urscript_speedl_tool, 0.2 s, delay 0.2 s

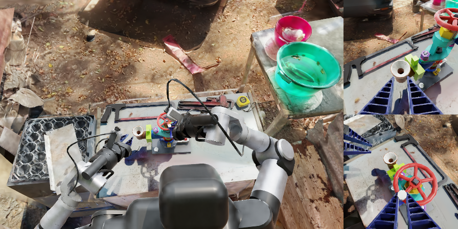R -22 896 382, -64 70 32, 45 0 89, 14. L -209 958 360, 39 50 78, 90 0 -45, 25. Camera 1204, -1 90 44, 100 2 0

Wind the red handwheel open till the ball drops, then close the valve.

speedl(in_tool([0.076, 0.020, 0.078, 0.00, 0.00, 0.00]), a=5) # right
rq_move(236) # right
speedl(in_tool([0.000, 0.000, 0.000, 0.00, 0.00, 0.00]), a=5) # left
rq_move(194) # left
